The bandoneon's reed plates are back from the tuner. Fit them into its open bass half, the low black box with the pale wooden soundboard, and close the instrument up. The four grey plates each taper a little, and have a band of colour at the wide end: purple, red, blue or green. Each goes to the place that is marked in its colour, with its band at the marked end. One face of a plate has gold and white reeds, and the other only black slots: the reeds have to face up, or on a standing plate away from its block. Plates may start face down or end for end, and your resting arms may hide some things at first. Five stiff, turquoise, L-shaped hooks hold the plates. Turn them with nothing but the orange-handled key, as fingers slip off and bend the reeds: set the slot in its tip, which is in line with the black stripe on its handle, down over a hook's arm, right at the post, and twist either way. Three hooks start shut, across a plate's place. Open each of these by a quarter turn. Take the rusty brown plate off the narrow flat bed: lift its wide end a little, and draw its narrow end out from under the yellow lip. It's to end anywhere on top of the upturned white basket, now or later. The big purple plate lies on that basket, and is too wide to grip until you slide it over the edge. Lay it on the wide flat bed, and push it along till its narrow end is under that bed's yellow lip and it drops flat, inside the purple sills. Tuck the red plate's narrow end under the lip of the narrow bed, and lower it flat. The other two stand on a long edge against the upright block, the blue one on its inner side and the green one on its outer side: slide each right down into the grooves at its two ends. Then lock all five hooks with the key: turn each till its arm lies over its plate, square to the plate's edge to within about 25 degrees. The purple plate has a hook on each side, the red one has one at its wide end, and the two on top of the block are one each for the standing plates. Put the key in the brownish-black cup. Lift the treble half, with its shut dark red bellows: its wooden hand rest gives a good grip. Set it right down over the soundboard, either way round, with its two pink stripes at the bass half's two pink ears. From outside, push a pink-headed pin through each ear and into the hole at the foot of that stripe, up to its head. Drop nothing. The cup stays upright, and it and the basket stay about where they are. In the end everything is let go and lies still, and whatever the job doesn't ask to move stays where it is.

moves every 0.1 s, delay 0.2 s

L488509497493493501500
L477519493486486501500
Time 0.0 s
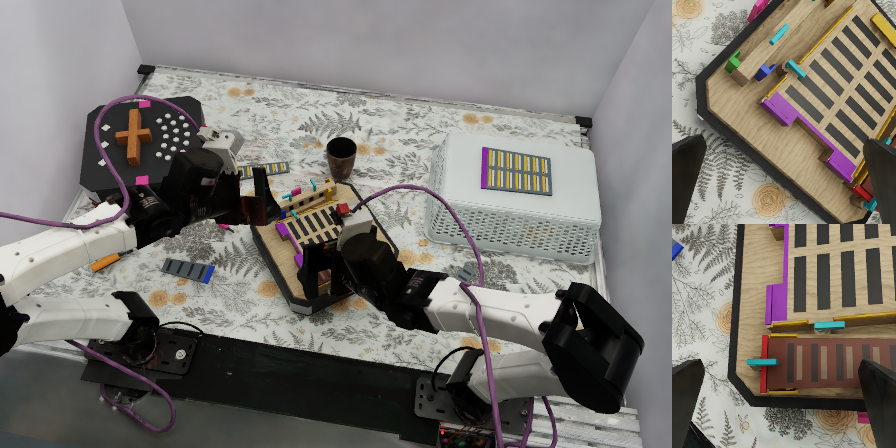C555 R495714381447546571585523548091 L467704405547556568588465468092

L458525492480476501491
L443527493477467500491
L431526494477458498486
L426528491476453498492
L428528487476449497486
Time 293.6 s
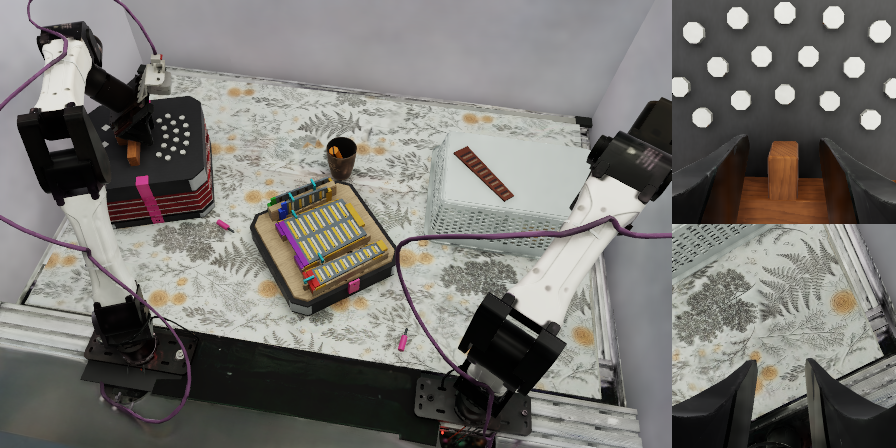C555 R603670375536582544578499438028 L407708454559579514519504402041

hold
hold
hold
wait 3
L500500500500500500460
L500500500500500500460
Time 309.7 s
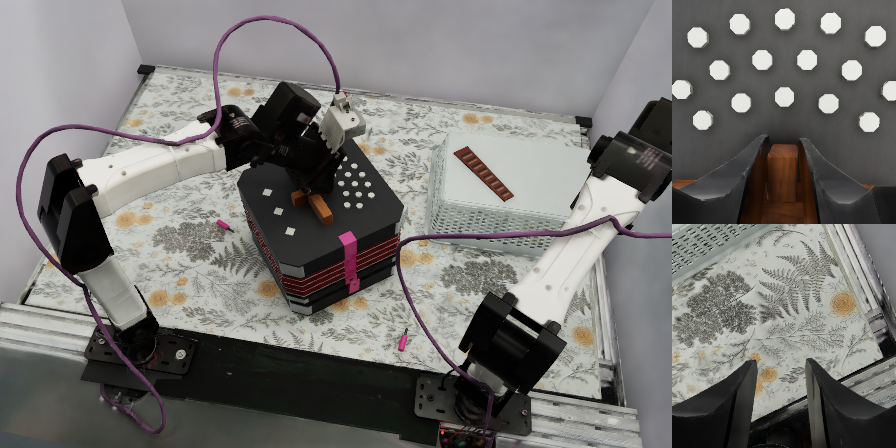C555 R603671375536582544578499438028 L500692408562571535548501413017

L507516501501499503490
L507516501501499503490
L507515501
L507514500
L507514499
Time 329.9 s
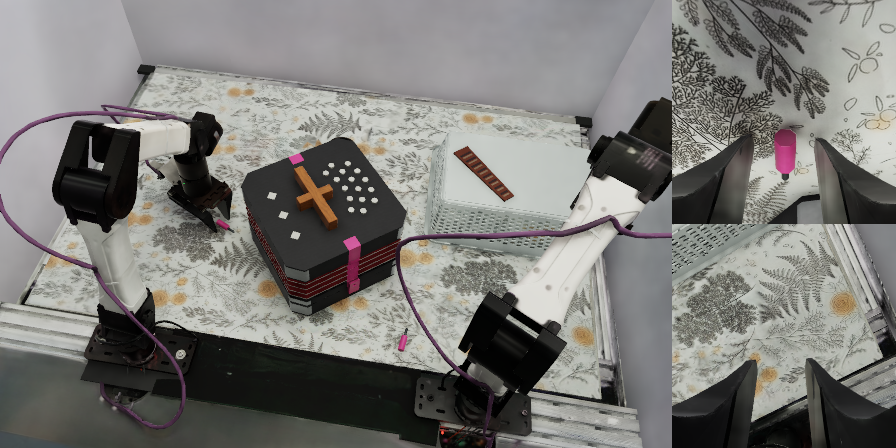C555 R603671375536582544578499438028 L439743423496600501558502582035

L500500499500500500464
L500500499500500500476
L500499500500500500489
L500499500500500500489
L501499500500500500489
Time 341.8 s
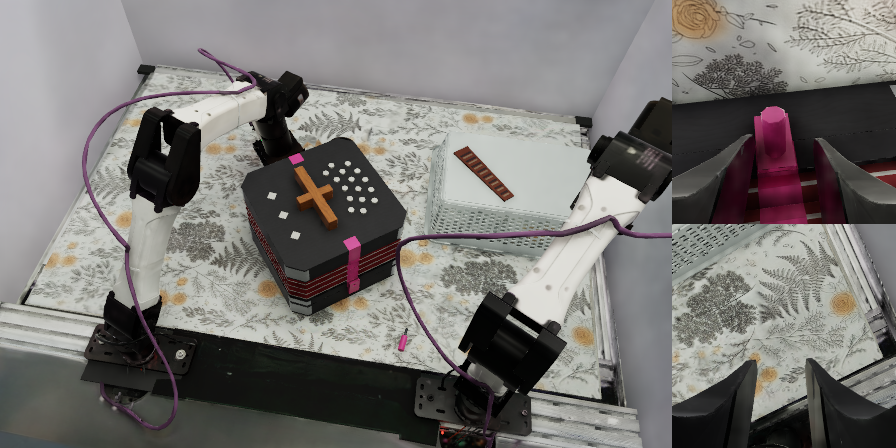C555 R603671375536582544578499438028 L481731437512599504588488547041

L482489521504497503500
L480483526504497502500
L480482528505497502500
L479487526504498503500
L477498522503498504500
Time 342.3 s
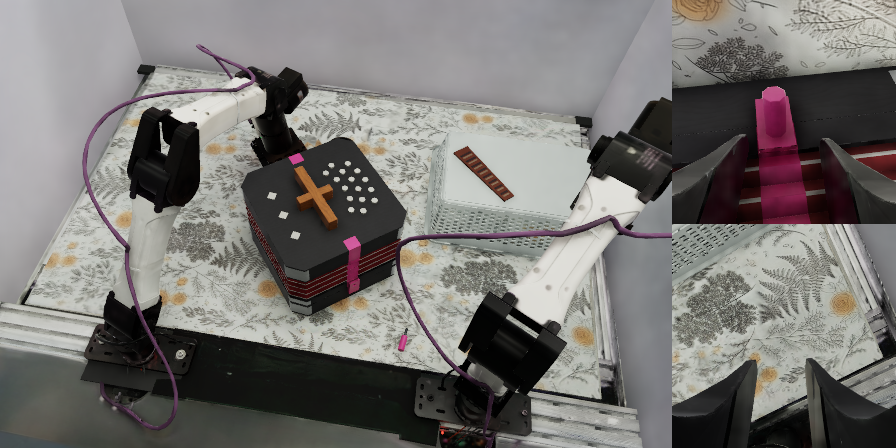C555 R603671375536582544578499438028 L482726438513599504587487547041

L478503519502498505500
L480507517502498505500
L482508518502498504500
L483507519503498504500
L483507520503498504500
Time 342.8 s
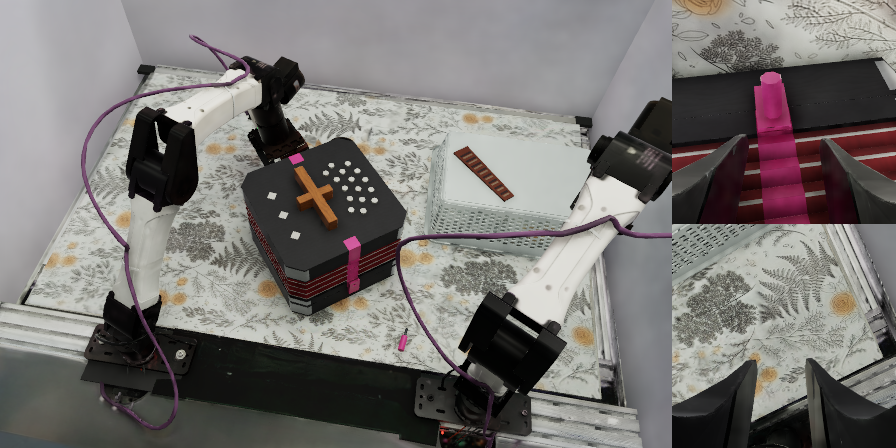C555 R603671375536582544578499438028 L480723439512599504587488547041

L484508518503498504500
L488509513502499504500
L493512506500500504500
L499510502
L501505501
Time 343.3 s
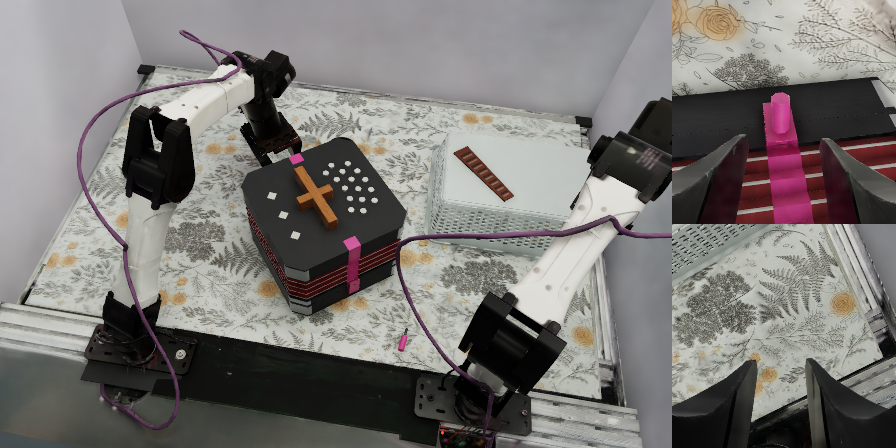C555 R603671375536582544578499438028 L476724443510599506586488549041

L502499501
L502496501
L501497501
L501498500
L500498500
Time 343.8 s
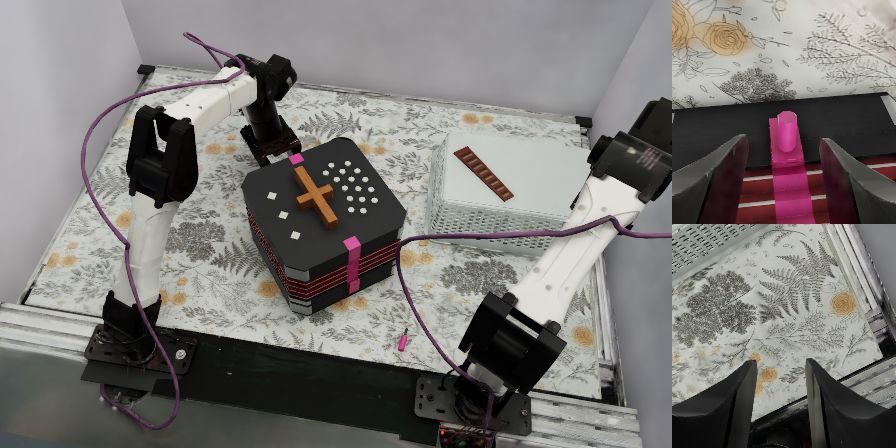C555 R603671375536582544578499438028 L475726444509599505587490549041

L501498500
L501498500
hold
L500498500
hold
R493500498500498501500 L498490501503507499500
R486500496500497501500 L497482502505514498500
R474500491500494501500 L496461507512524496500
R463500485500491500500 L497440513518531494500
R458501482499490501500 L502420510525539494500
R460502481499490501500 L505408505529545495500
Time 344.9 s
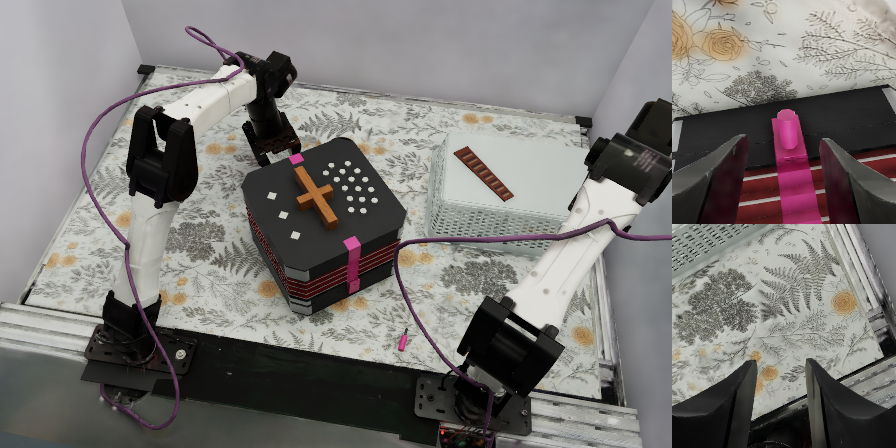C555 R598670373535581547581499442028 L475719447513598513594484529041

R471505484498493502500 L509413492529550499500
R479509488497495503500 L511423483527553503500
R488509493497497503500 L518445471523556508500
R492507496497497502500 L521460466521556512500
R494506498497498502500 L520473461519557515500
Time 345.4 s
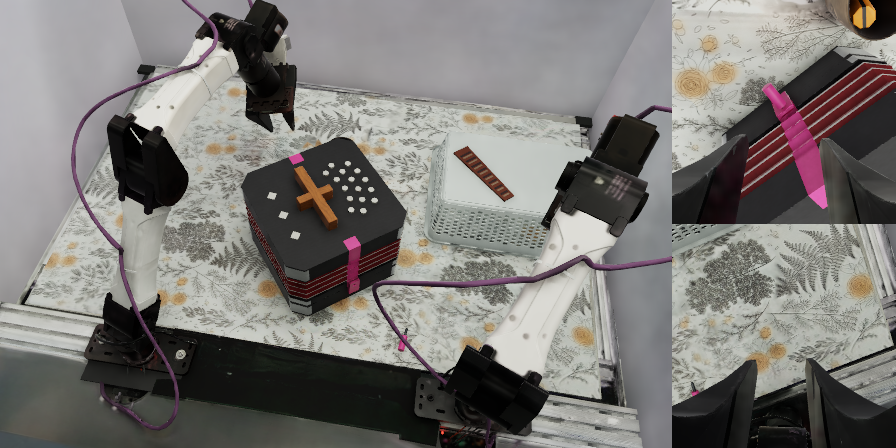C555 R589669368532581550585499447028 L479691446527589536594484468041

R494505499498498502500 L519475461518558516500
R495505499498498502500 L521475459519559516500
R495504498 L523476457519560516500
R496504498 L525481453519561516500
R496503499 L525484452518561516500
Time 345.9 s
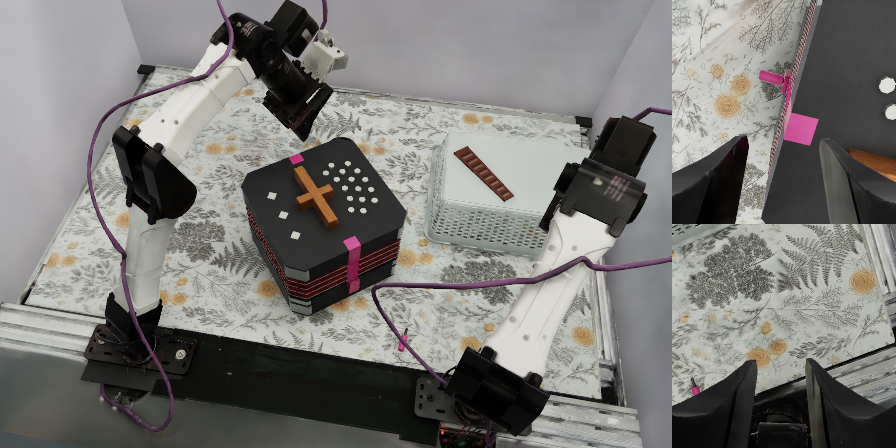C555 R589670368531581549585499448028 L488685432534589531551510415041

R498502500 L526484452518561514496
L525485452518560513500
L526486451517559511500
L526486450517558510500
L526488449516557508500
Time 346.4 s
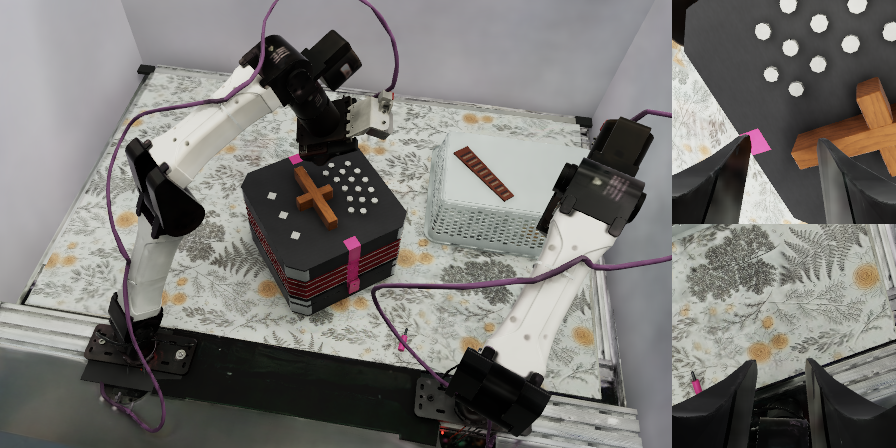C555 R588671368530582548586499449028 L499683416537590522486528405038

L526490449515557508500
L527493447515558507500
L527497444514559507500
L531504438512560506500
L533512432511560507500
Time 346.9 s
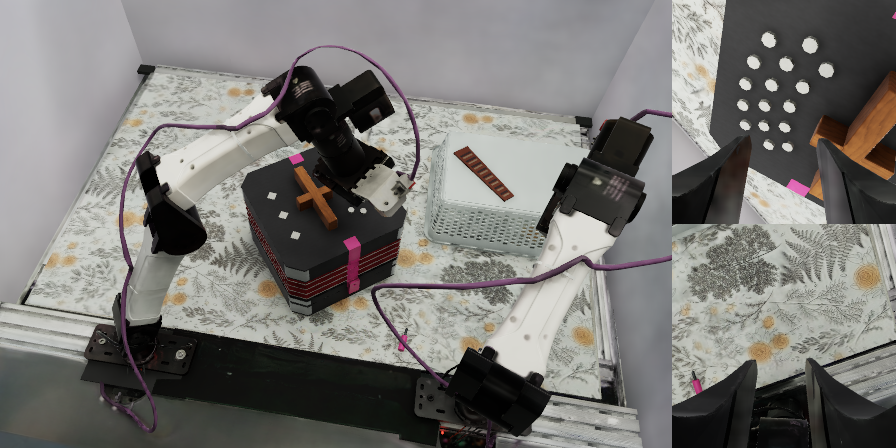C555 R588671368529582549586499449028 L511681397539592512427538443038

L532527430507556509500
L532543430504552512500
L527565437501542517500
L524581443499534521500
L519588448499527522500
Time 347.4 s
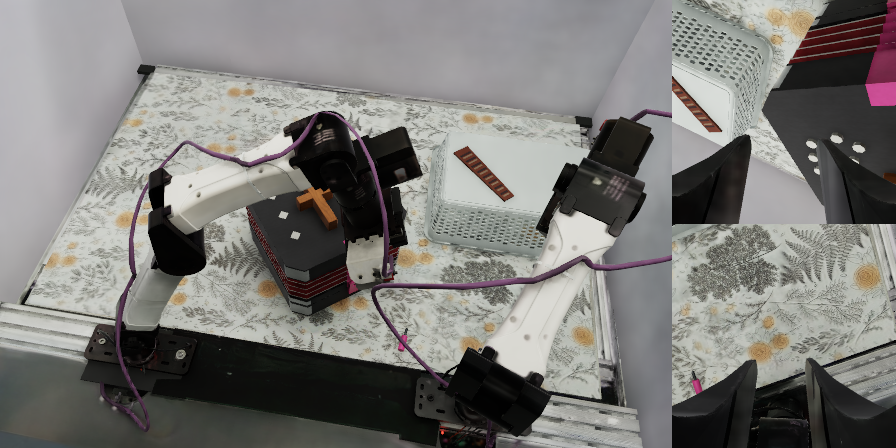C555 R588671368529582549586499449028 L523686374535594499406535504038

L517587450499523520500
L511577457499517517500
L508568463500512515500
L504557471500507512500
L502551477501504510500
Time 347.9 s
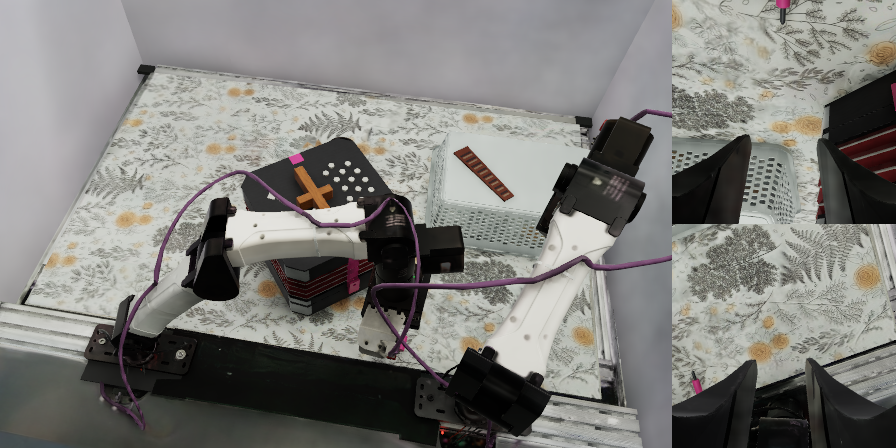C555 R588671368529582549586499449028 L530714358511599494405512529038

L501540482502502508500
L499533486502501507500
L496527490501500507500
L495519494501499506500
L495512496500499504500
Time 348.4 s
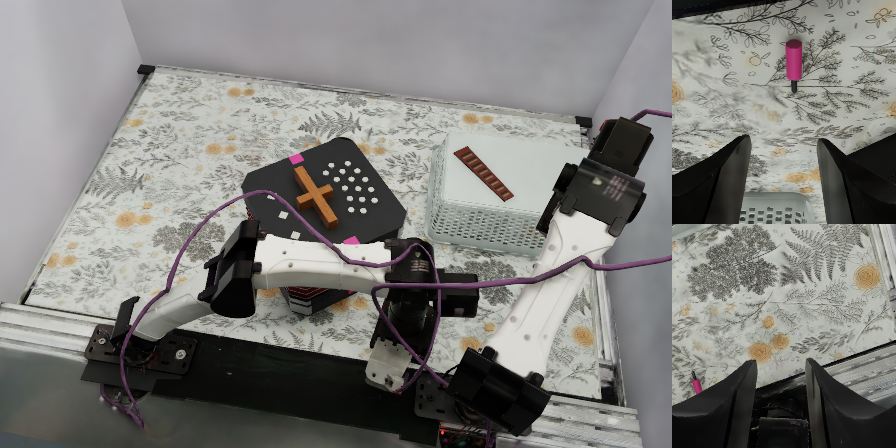C555 R588671368529582549586499449028 L533727352504600496406506534038

L495510496500499504500
L495509495500499504500
L495509495500499504500
L495509496500499504500
L495507496500500503500
L495504498
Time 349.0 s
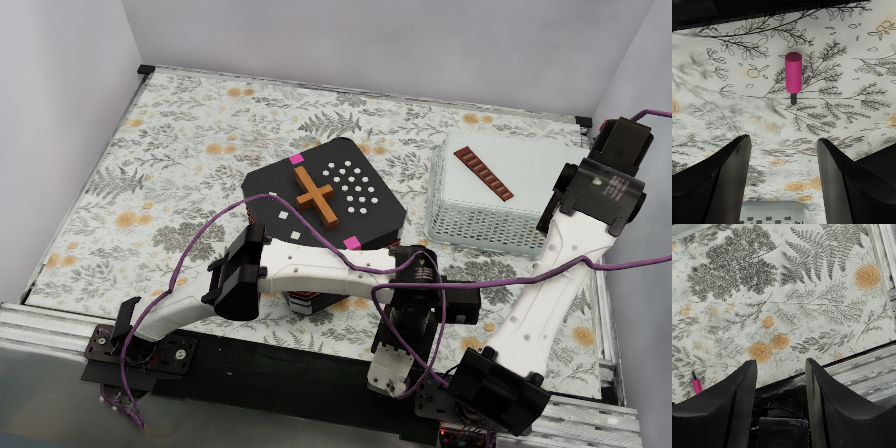C555 R588671368529582549586499449028 L533729352503600496406504533038

L497501499
L497500500
L497500500
L497500501
L498500501
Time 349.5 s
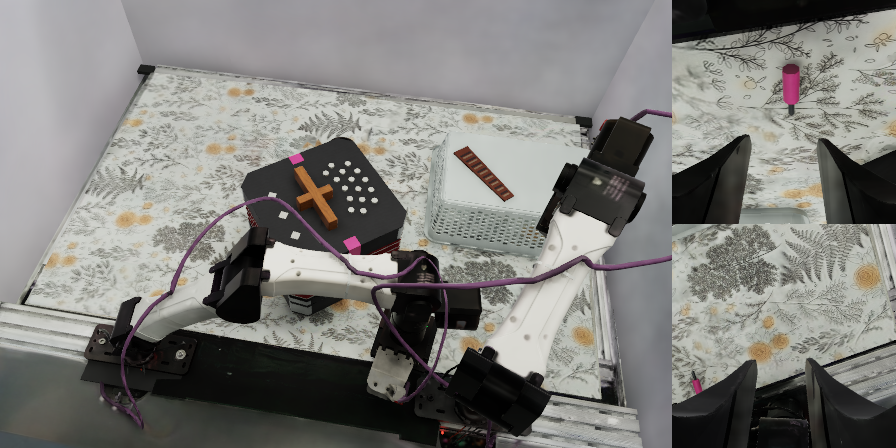C555 R588671368529582549586499449028 L532730351502600496406503533038

hold
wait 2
L500498500
L500498500
L501497500
L502496500
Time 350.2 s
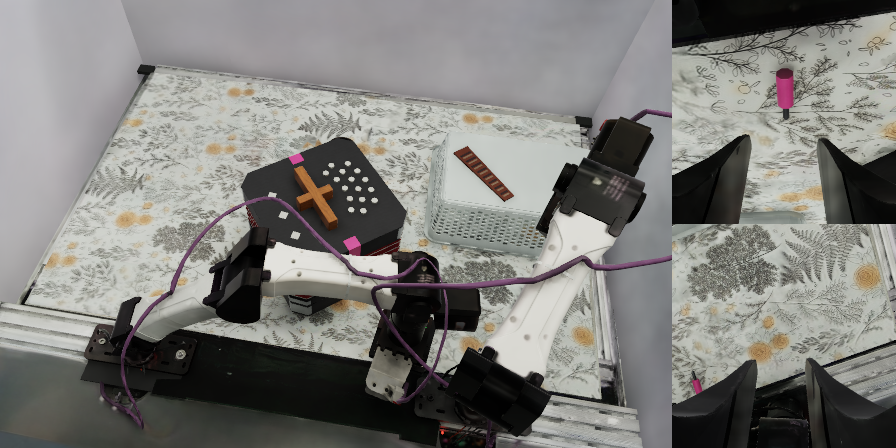C555 R588671368529582549586499449028 L531731351500600496406501533038

L502496500
L502496500
L502504500
L502513499499499499500
L502520499499499499495
L504519499499498498495
L506516499499499496500
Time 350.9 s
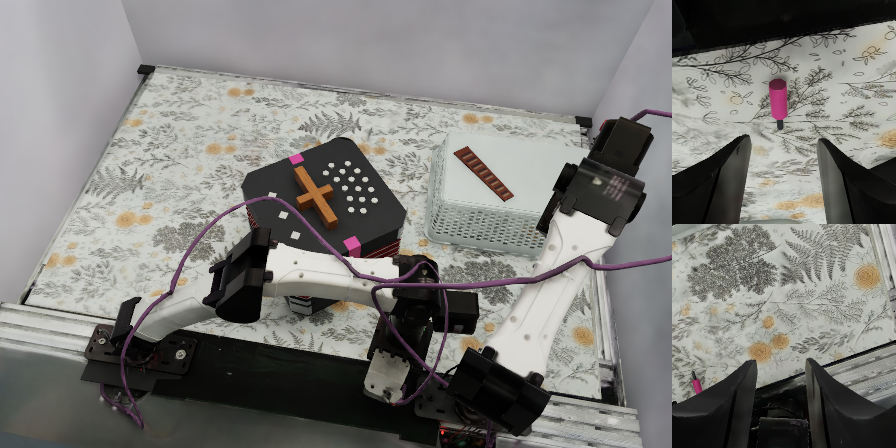C555 R588671368529582549586499449028 L530736351497600497406499533035

L507511499499498496500
L506508499499498496500
L508501499499498495500
L506503499499499496500
L505503499499499497500
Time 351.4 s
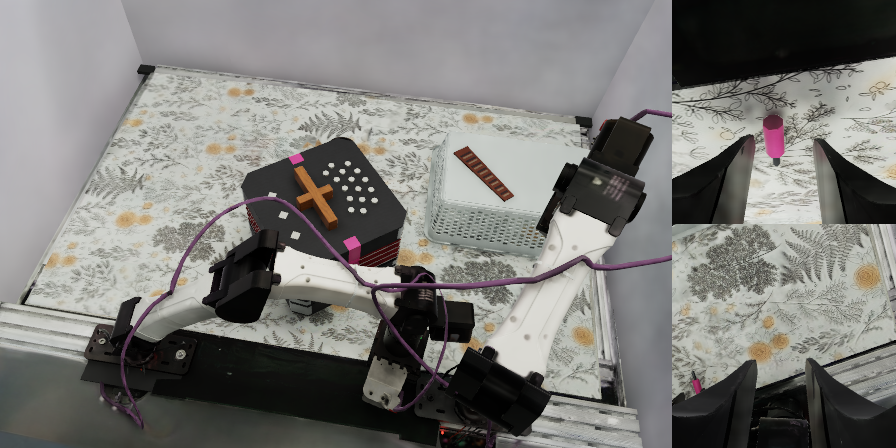C555 R588671368529582549586499449028 L530741351498600496405499532034

L504503499499499497500
L504501499499499497500
L503502499
L504499499
L504498499
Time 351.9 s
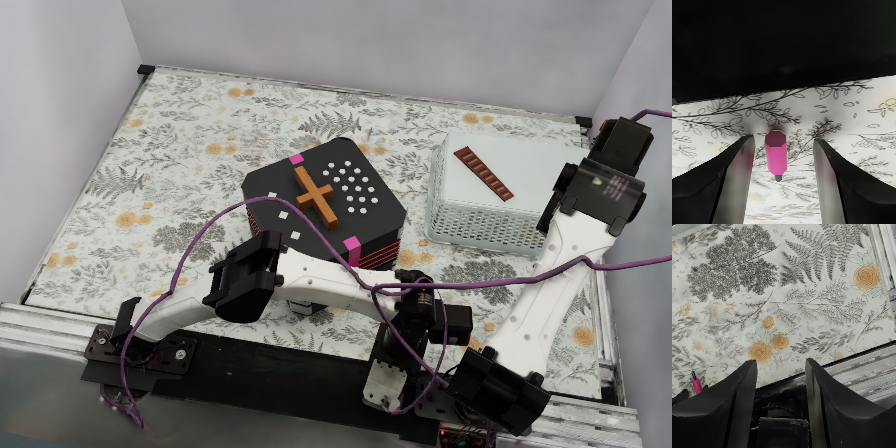C555 R588671368529582549586499449028 L530744351499600496405500532034

L503497499
L503497499
L502497499
L502497499
L501497499
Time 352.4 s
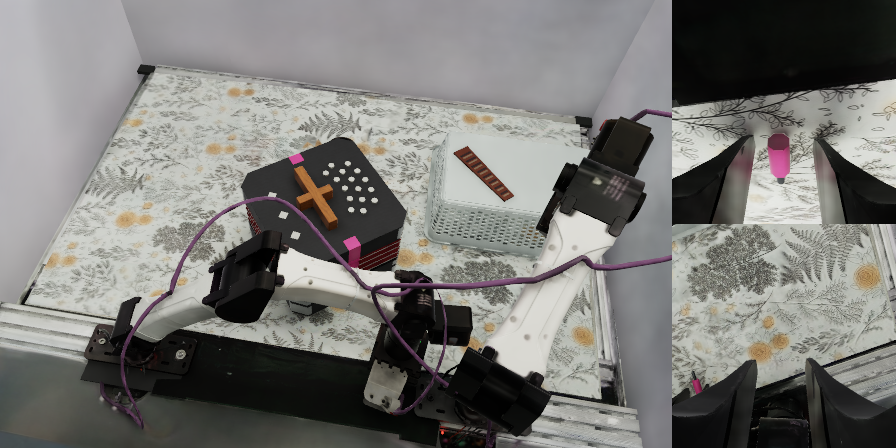C555 R588671368529582549586499449028 L531744351500600496405501532034

L501497499
L501498499
hold
hold
hold
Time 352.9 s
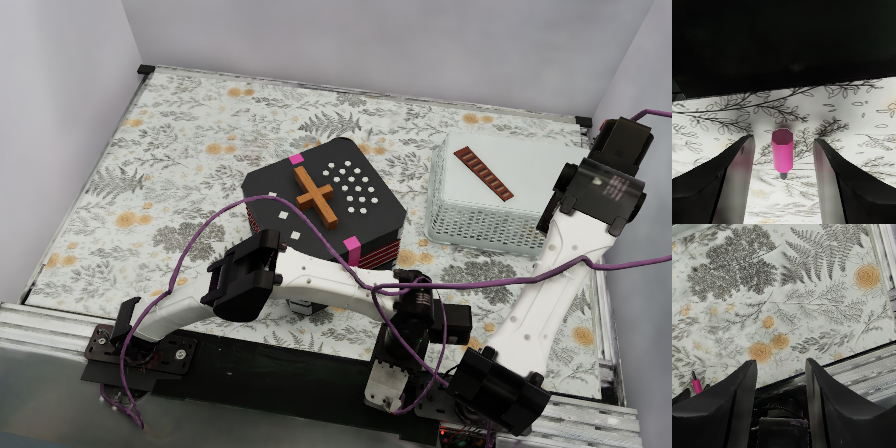C555 R588671368529582549586499449028 L532743351501600496405502531034

L500500500500500500466
L500500500500500500466
L500500500500500500478
L500500500500500500489
L500500500500500500489
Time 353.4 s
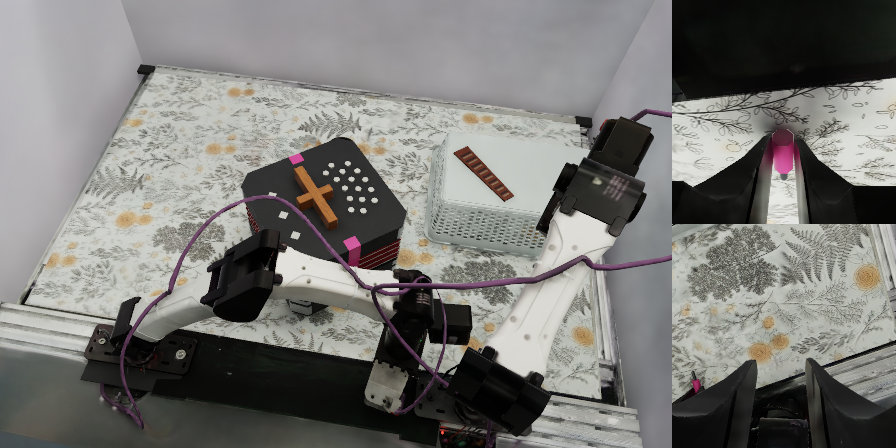C555 R588671368529582549586499449028 L531743351501600496405502531011

L500500500500500500489
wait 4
L500497500
L500493500
L502483502501497498490
L505472503502495495490
L508466508503487488490
L511463512504480482490
L505467517505474479490
L500475520506470478490
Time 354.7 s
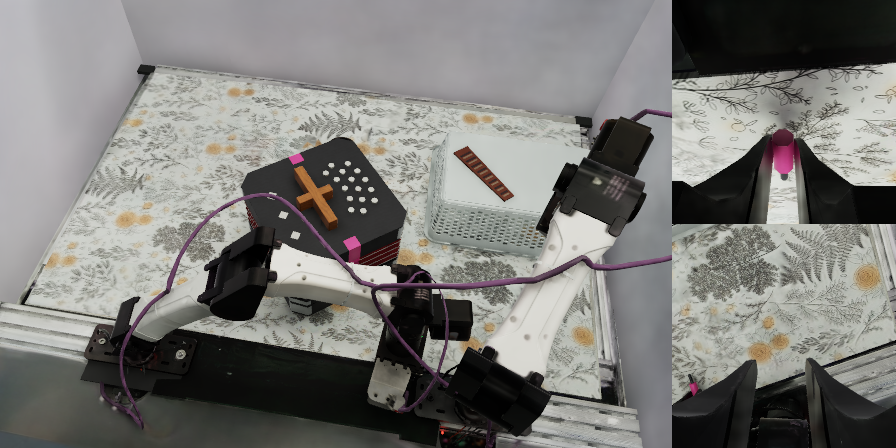C555 R588671368529582549586499449028 L532737351508600496403509523011

L495484522505469478490
L494487522504468477490
L494488521503470476490
L494487520502471476490
L494488518502474477490
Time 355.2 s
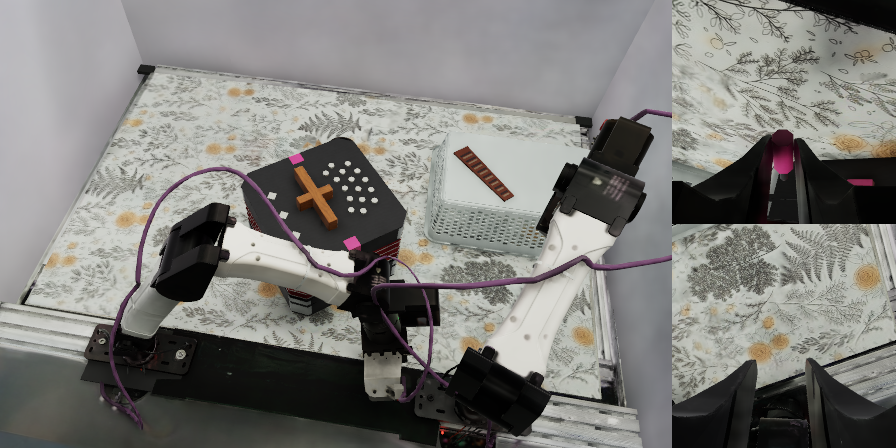C555 R588671368529582549586499449028 L523730357529596506405529488011

L494490517501476479490
L495494515501480481490
L495496514501482484490
L499500514501486487490
L502502515502488489490
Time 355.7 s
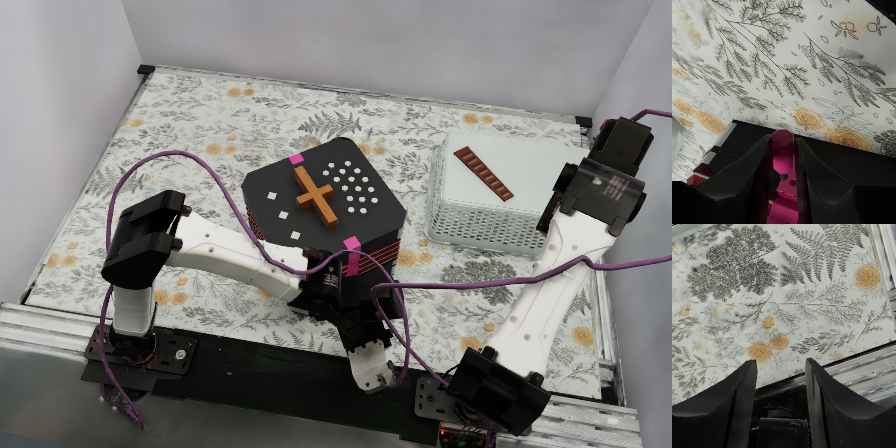C555 R588671368529582549586499449028 L515728360542590513416544468011

L508506515502491492490
L511509514503493494490
L512508516503494495490
L510509517504495496490
L506511518504495498490
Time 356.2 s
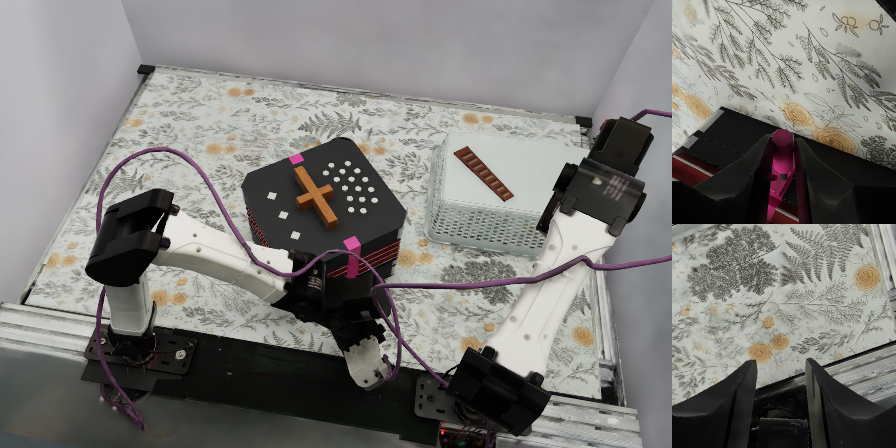C555 R588671368529582549586499449028 L515728361548587515422549462011

L504511518504495500490
L504510516504496500490
L504510515504496500490
L504510512504497500490
L505510511504497500490
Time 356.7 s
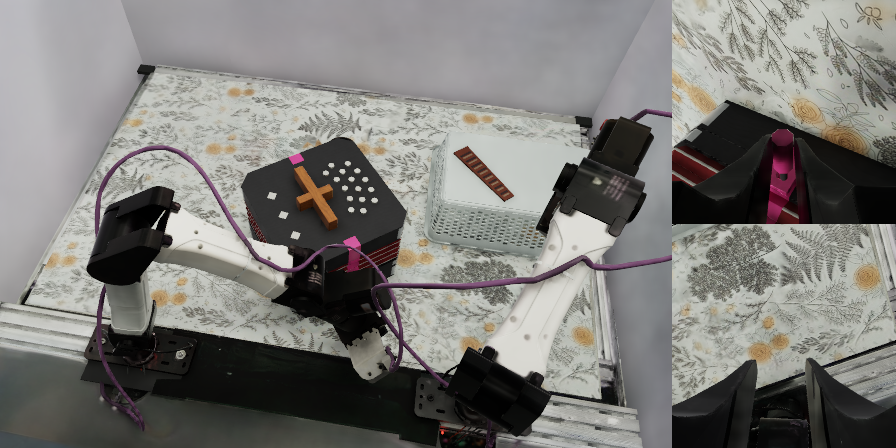C555 R588671368529582549586499449028 L515729364548586516424550460011

L504510510504497500490
L504510510504497500490
L504510510504497500490
L503510509503497501490
L502509507503498501490
L501505504
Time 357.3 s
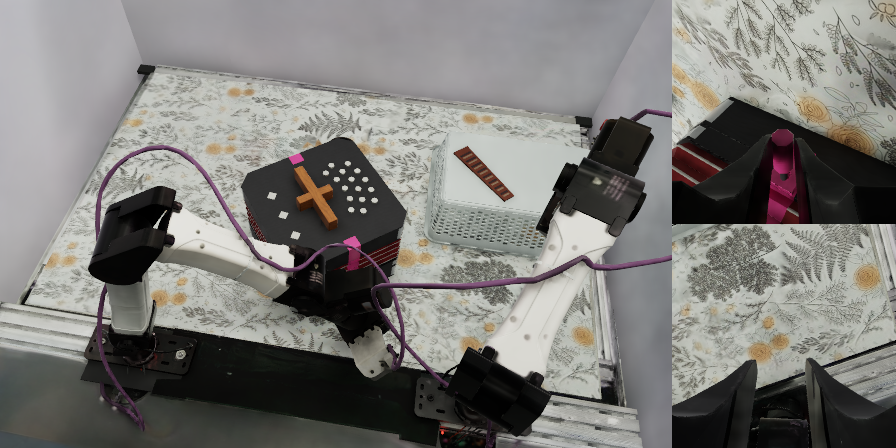C555 R588671368529582549586499449028 L516730366548585519425552459011

L501500501
hold
hold
hold
hold
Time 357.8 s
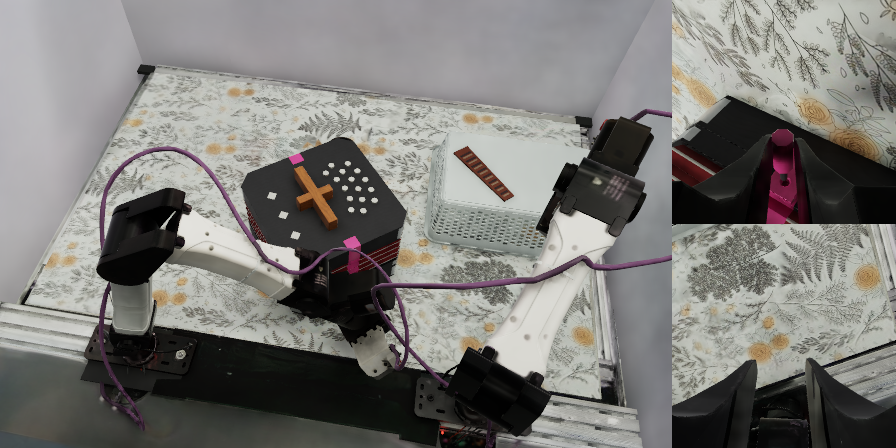C555 R588671368529582549586499449028 L516731367548585522425552459011

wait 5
L499500500
L498500500500500501490
L498500499501500501490
L498499501502499501490
L497499504
L497499507502498501490
L497499507501498502490
L497499506
L497499506
L498498506
L499498505
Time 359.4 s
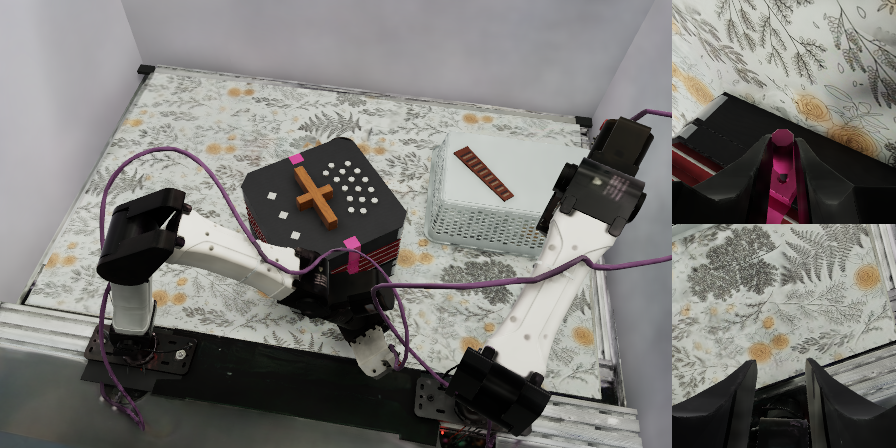C555 R588671368529582549586499449028 L516732368547586522425552459011

L500498504
L500498504
L500498504
L500498504
L500498503
L500498503
L500498503
L500498503
L500498502
L500498502
L500498502
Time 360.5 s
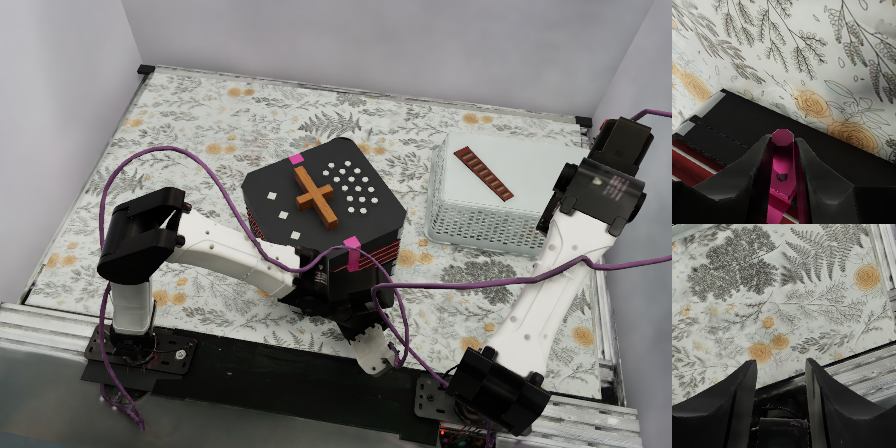C555 R588671368529582549586499449028 L515732368546586522425551459011

L500498501
L500498502
L500499502
L500499501
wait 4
L500499502502499500490
L499499503
L499499505502498500490
L498500507
L496500509
L495500511
L494500513
L493500515
L492501516
L491500516502499500490
L492500515
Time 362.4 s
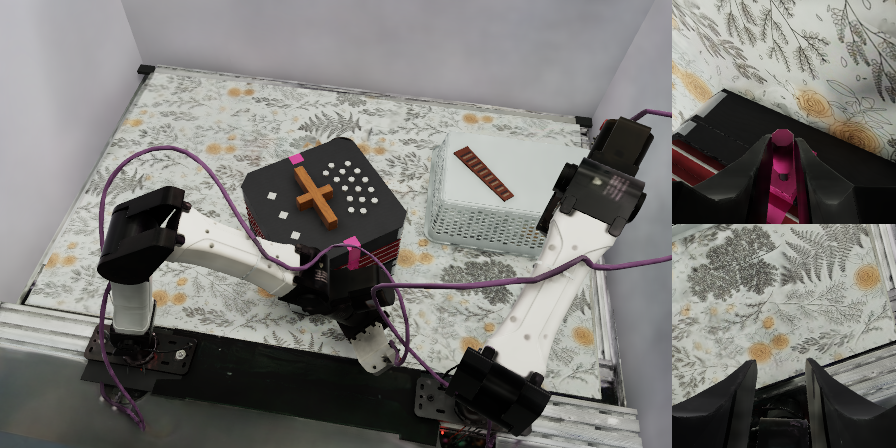C555 R588671368529582549586499449028 L516731369546586521425551458011

L493499511
L498498501
L498498501
L498498501
L498498501
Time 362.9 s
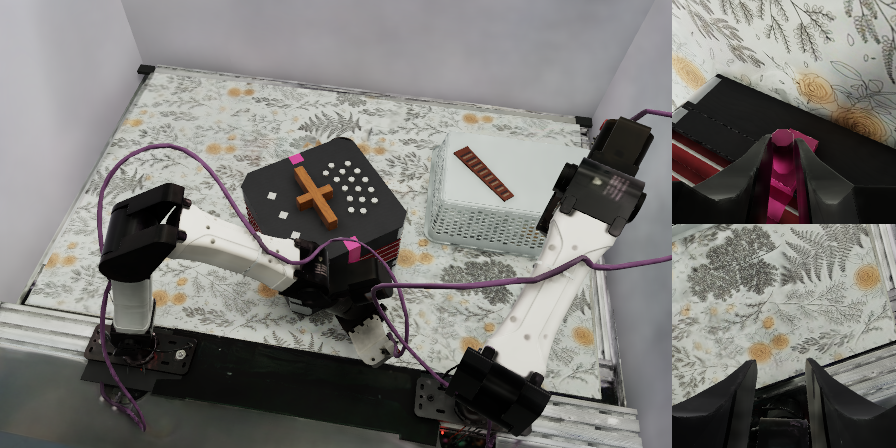C555 R588671368529582549586499449028 L514732372544586524425550458011

L498498501
L498498502
L498499501
L498499501
L499499501
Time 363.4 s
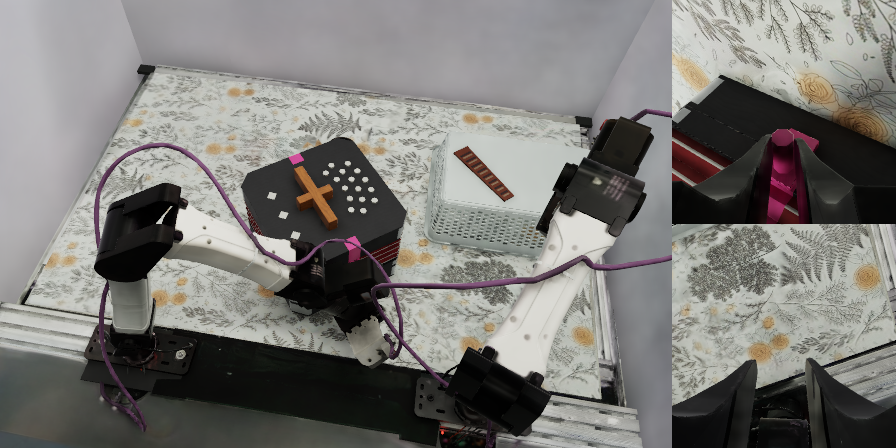C555 R588671368529582549586499449028 L514732372546585524425552459011

L499499501
L499499501
L499499501
L498499501
L499499501
L499499501
L499499501500499500509
hold
L499499500500500500521
L500500498500500500520
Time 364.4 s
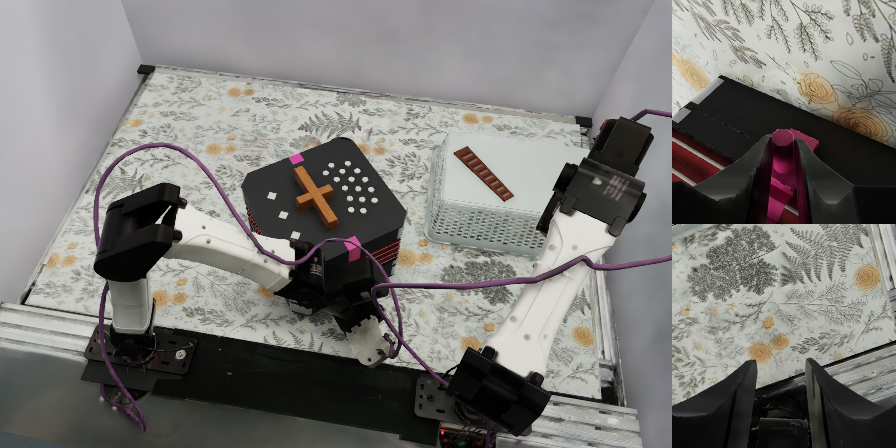C555 R588671368529582549586499449028 L513731373546586524425552459014

L502501495499501500525
L507506485496504499511
L509506479495505499508
L510503476495505498500
L509498471495505498500
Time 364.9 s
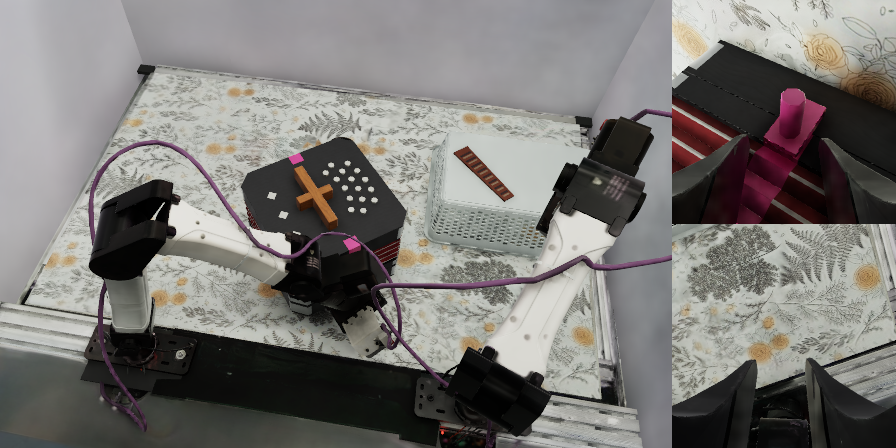C555 R588671368529582549586499449028 L511729377544585529426553458041

L508493468495505498500
L509491466495505498500
L512491466494505497500
L514495470494505497500
L514500474494505497500
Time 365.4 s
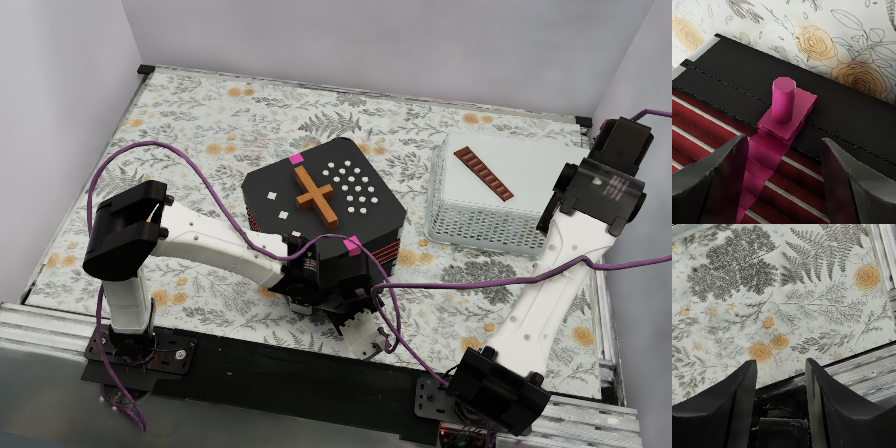C555 R588671368529582549586499449028 L509726374543585531426552458041

L513503476494505498500
L514503476494506497500
L515503476493506497500
L516503475493506496500
L516503477494506496500
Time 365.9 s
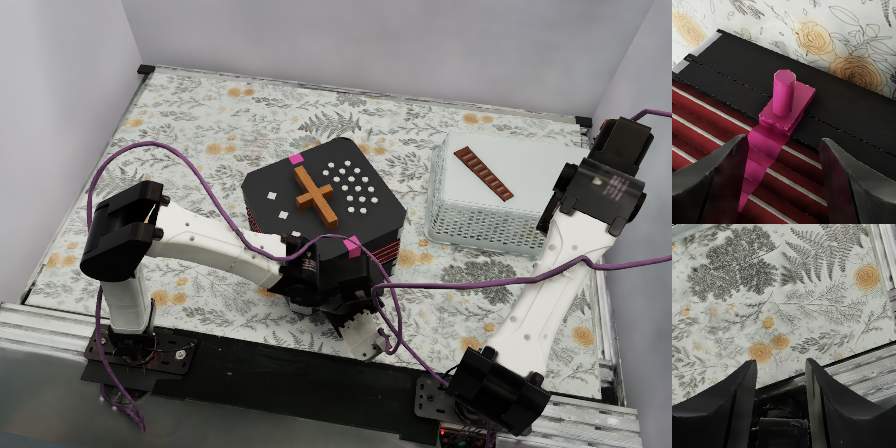C555 R588671368529582549586499449028 L509725373542585531426552458041

L512504483494504497500
L508506490496503499500
L505506496
L503506499
L500507500
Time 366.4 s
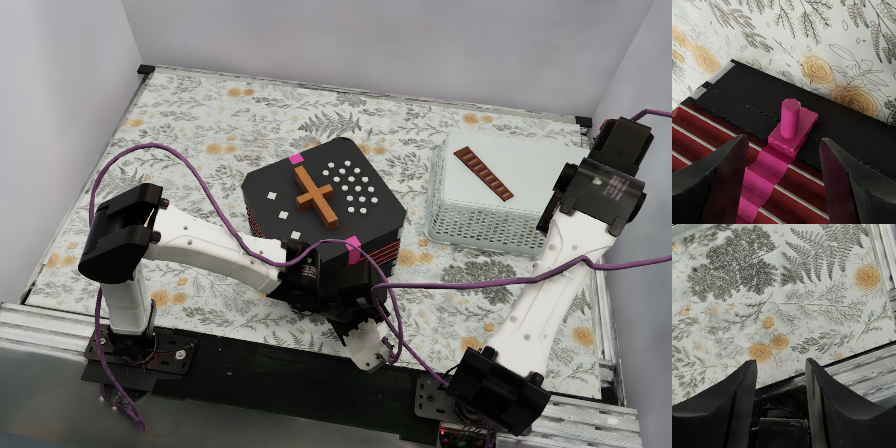C555 R588671368529582549586499449028 L513724368547585525426553459041

L499505501
L499502502
L499500502
L499500502
L499500502
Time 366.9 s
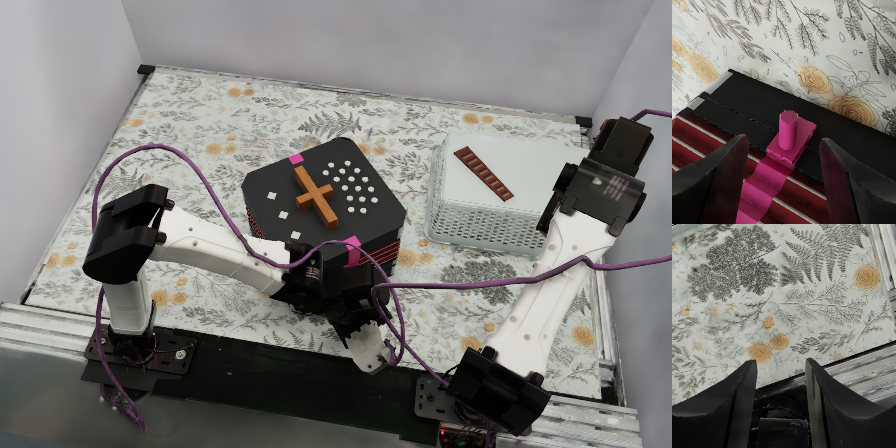C555 R588671368529582549586499449028 L513726367546585524425552459041

L499500502
L499500502
L499500501
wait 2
L499500502
hold
L497495498
L494491493
L489480486
L485470480
L482459475
L479452475500498497500
L480456482500497497500
L480466488500497498500
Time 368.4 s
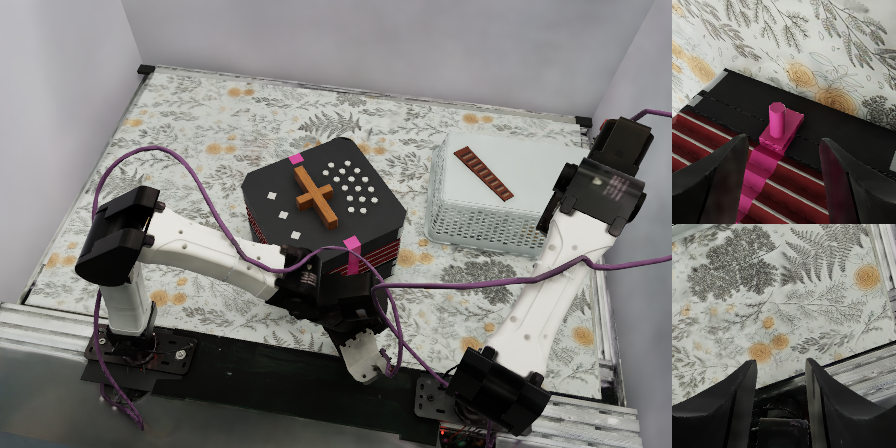C555 R588671368529582549586499449028 L510717359546586523424551461041

L484480495500497500500
L487488499500497500500
L491491500
L494490500
L495490500
